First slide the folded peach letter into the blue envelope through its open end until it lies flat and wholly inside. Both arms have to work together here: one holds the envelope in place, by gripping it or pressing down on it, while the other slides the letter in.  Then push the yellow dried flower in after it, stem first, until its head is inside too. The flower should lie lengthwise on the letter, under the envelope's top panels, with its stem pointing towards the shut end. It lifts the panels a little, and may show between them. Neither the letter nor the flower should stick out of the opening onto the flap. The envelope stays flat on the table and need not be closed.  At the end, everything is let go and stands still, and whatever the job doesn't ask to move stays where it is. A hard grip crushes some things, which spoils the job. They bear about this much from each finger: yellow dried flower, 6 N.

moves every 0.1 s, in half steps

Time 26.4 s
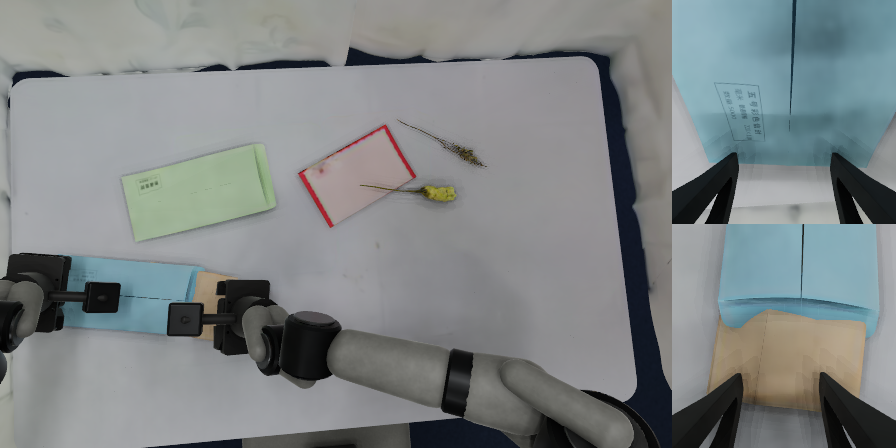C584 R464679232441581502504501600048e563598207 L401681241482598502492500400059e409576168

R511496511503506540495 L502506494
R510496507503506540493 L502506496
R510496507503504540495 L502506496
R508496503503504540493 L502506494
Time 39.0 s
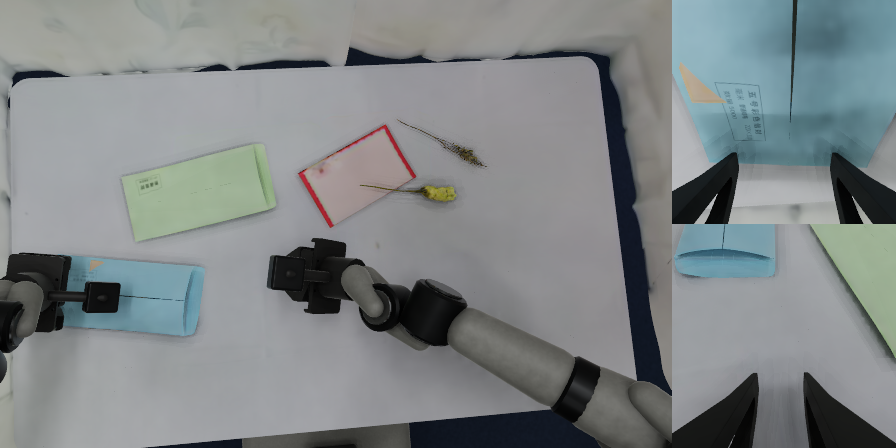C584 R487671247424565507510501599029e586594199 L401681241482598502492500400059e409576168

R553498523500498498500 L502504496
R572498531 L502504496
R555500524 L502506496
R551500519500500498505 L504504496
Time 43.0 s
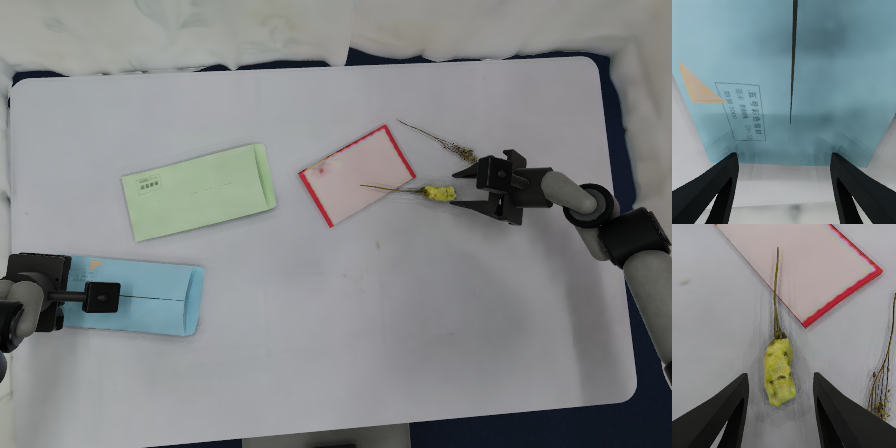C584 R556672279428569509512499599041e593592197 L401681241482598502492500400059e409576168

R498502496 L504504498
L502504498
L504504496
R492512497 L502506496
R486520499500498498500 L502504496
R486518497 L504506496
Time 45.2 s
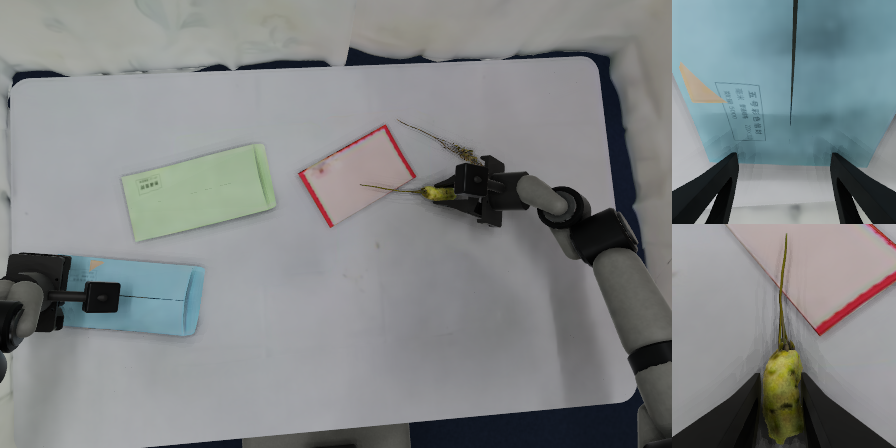C584 R552680278428569507509500600024e588598199 L401681241482598502492500400059e409576168

R500498502500502500495 L504506496
R500500502500500500495 L502506496
R502502498500500500495 L504506496
L504506496
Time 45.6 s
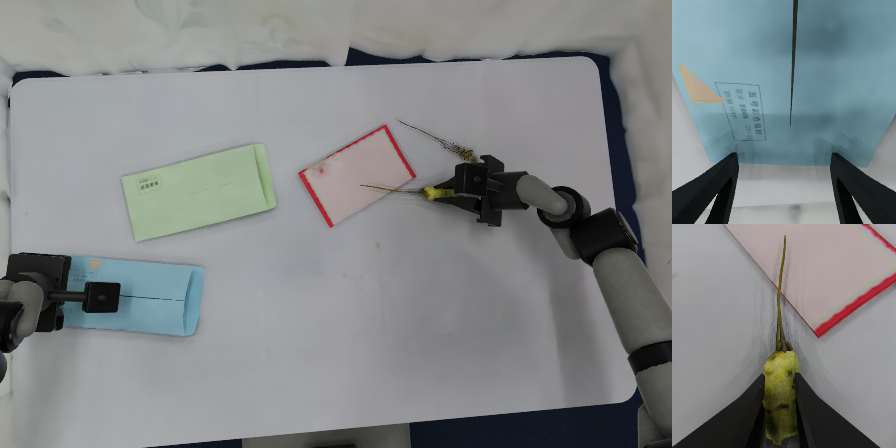C584 R551680278428569507509499600017e588598199 L401681241482598502492500400059e409576168

L504504496
L504506496
L502504496
L504504496
L504506496
L502504498
L504504496
L504506496
L502504496
L504504496
L502504496
R498484500 L502504496
R498468500 L502504496
R490458495 L504504496
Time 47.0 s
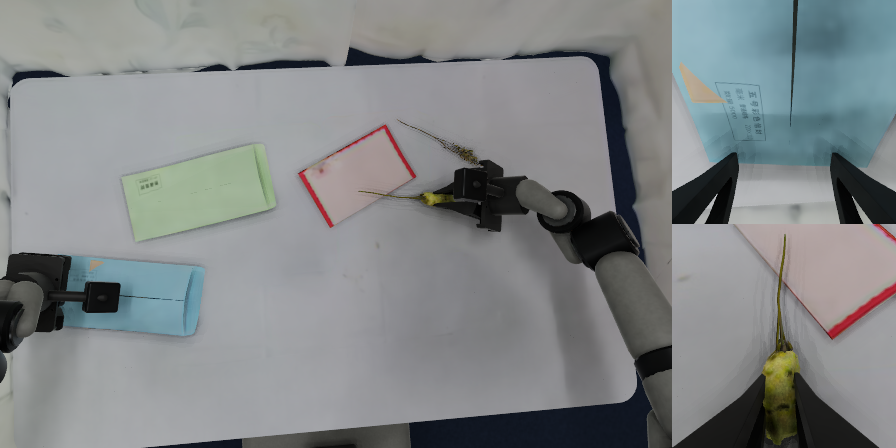C584 R551679276428569505509501600017e590596198 L401681241482598502492500400059e409576168

R482446497 L502504496
R486462499 L502504498
R498482504 L502504498
R504496504 L504506496
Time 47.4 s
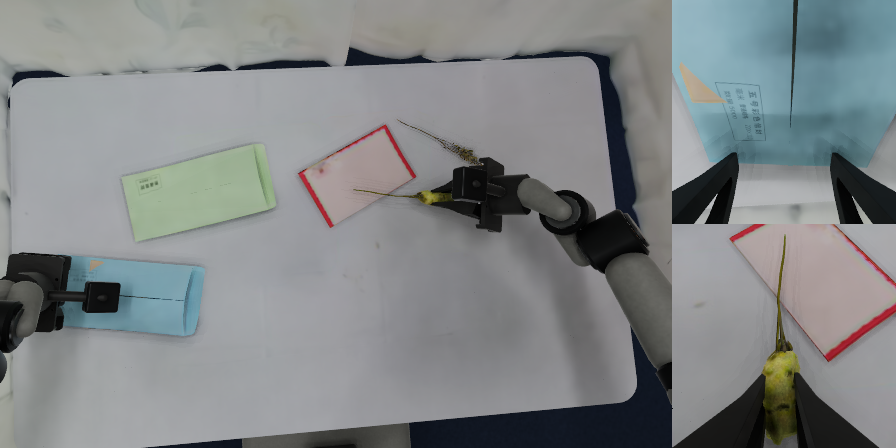C584 R548673276428569506508499600017e594592196 L401681241482598502492500400059e409576168

R504498504 L504506496
L504506496
L504504496
L504506496
L502504496
R475498482 L504504496
R452498465 L504506496
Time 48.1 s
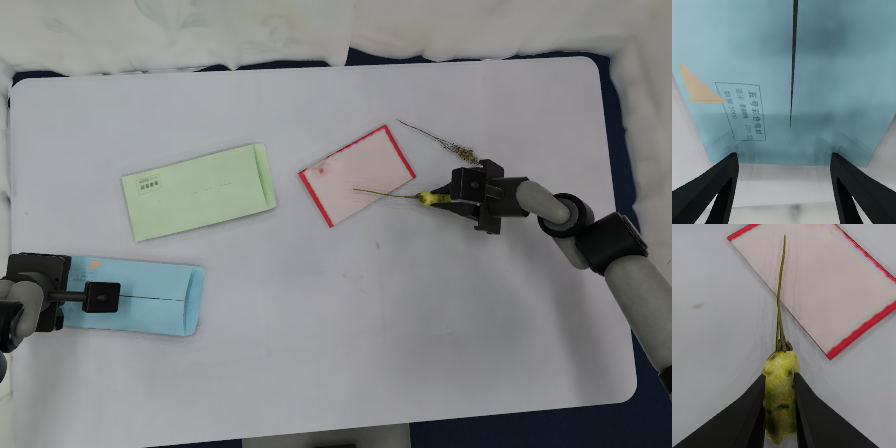C584 R546673274429570507510500599017e595591195 L401681241482598502492500400059e409576168

R456496465 L502504496
R462494471 L504504496
R456494465 L504504496
R443496454500496498500 L502504498
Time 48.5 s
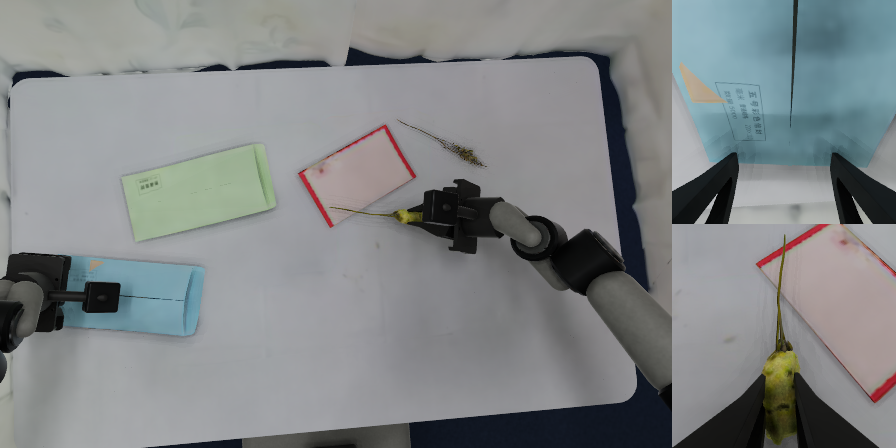C584 R537673266429570507509500600017e597588193 L401681241482598502492500400059e409576168

R439498452 L502504498
R439494458 L504506496
R445494458 L502506496
R443496454 L502506496
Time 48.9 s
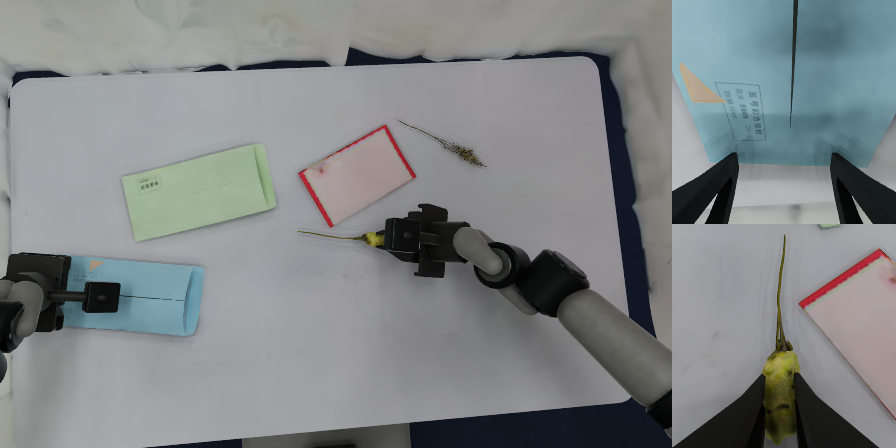C584 R525673258429570506508500600017e598587192 L401681241482598502492500400059e409576168

R441496454 L504506496
R441496454 L504506496
R439496456 L502506496
R437494454500496502500 L502506496
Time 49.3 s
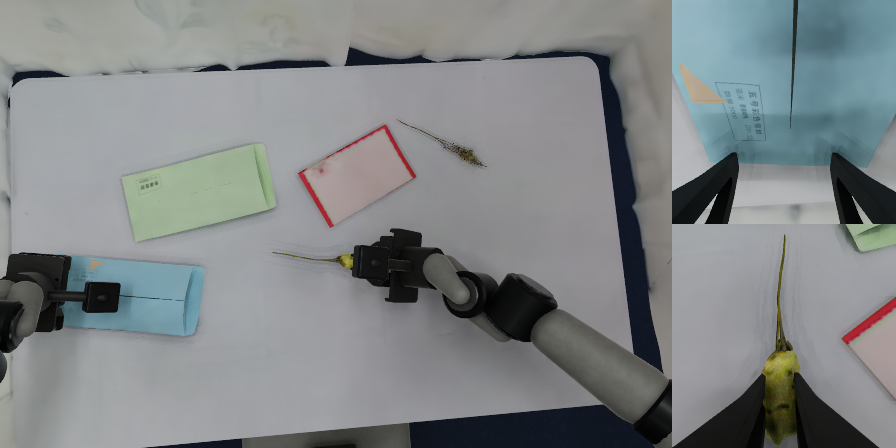C584 R515673249430571506509500600017e597586192 L401681241482598502492500400059e410576168

R433494454 L502506496
R431494451 L504506496
R431494451 L502506494
R431494451 L502506496
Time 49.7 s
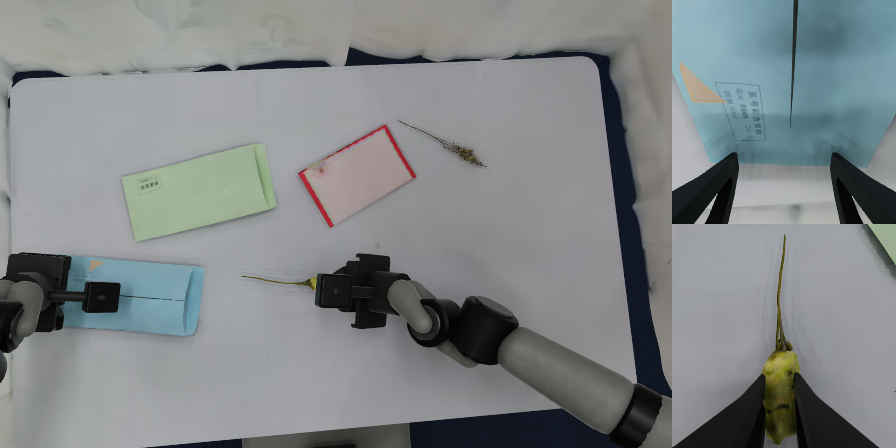C584 R503673241429571506508499600017e595588193 L401681241482598502492500400059e410576168

R437498456 L504504496
R444504460 L504506496
R454506465500496500500e488530501 L502504496
R462508467e490530499 L504504496
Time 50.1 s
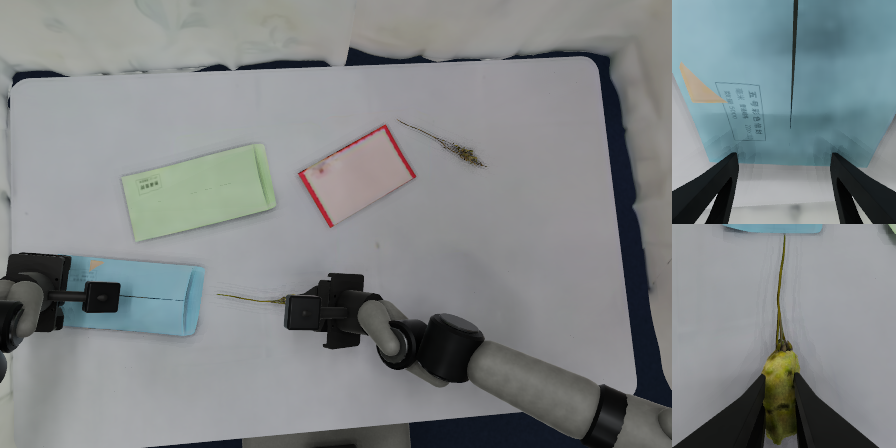C584 R494674234430571505507500600017e592592195 L401681241482598502492500400059e410576168

R467504476 L504506496
R476504494 L502504496
R480508497 L504504496
R484512497 L504504496
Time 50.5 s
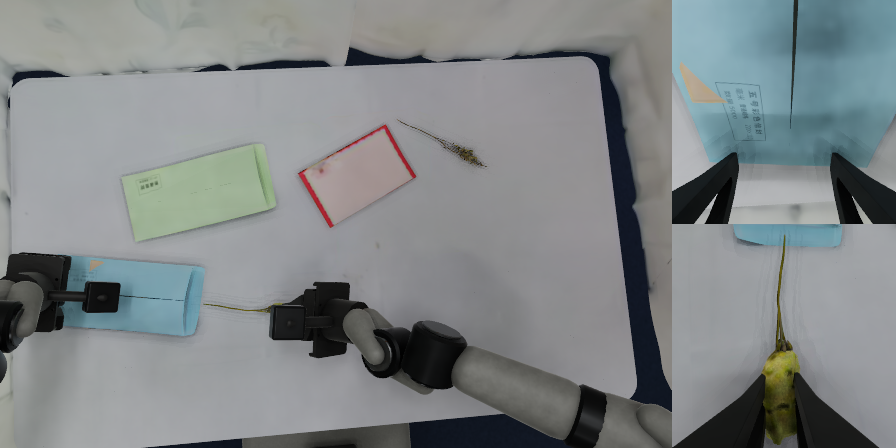C584 R489675231429570504506501600017e591595195 L401681241482598502492500400059e410576168

R490514501 L502504498
R492512503 L504504498
R490510503 L502504496
R490510503 L504506496
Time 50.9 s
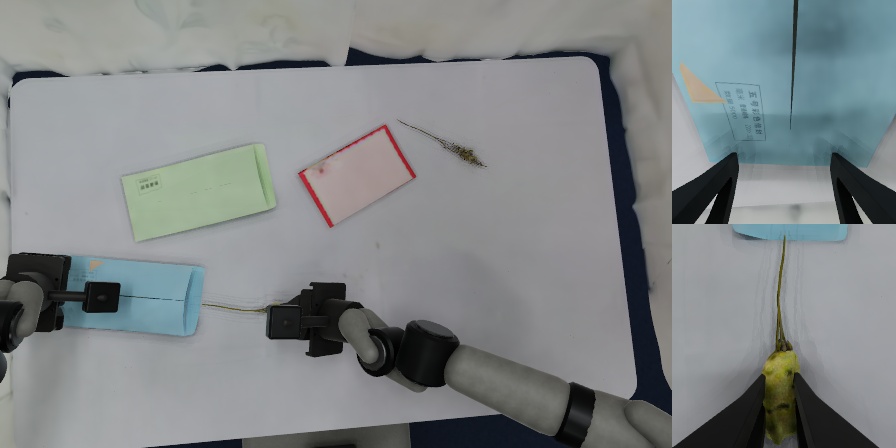C584 R488678231429571504506501600017e589597195 L401681241482598502492500400059e410576168

R492508503 L504504496
R494504504 L502504496
R496500506 L504504496
R496498506 L504504496
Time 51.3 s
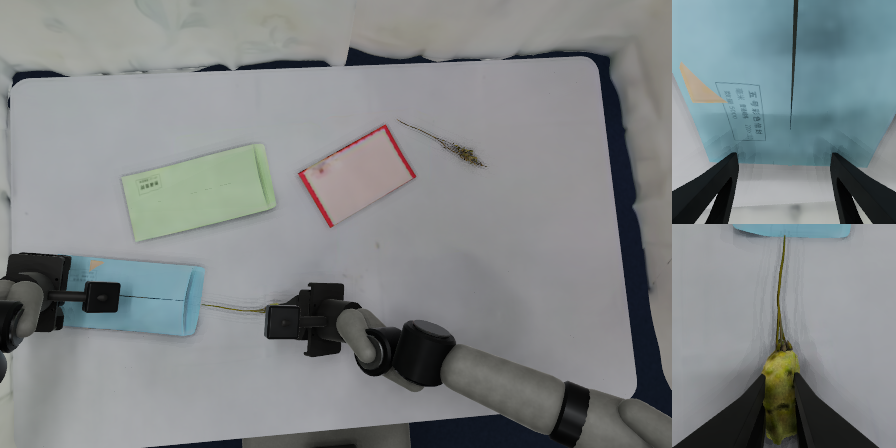C584 R488679231429571504506501600017e589598196 L401681241482598502492500400059e410576168

R496498506 L502504496
R498498504 L504504498
L502504496
L504504496
L504504496
R486498501 L504504496
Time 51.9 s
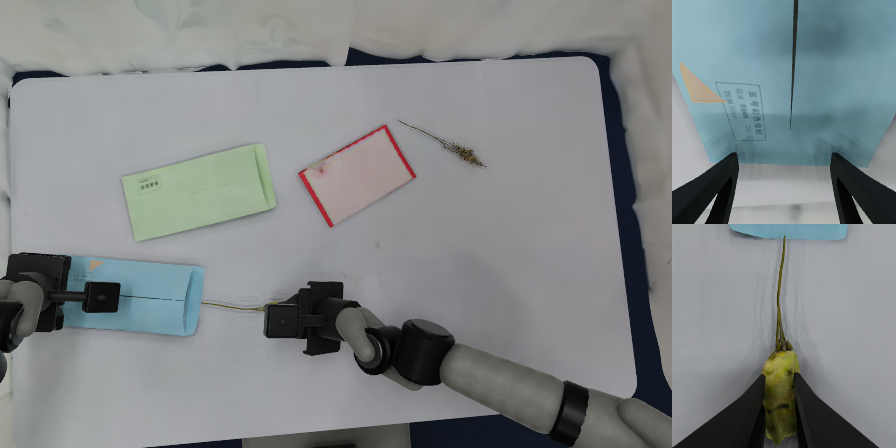C584 R487679232429570504506500600017e588599196 L401681241482598502492500400059e410576168

R472498502 L504504498
R458498503 L502504498
R454500501 L504504496
R454502501 L504506496
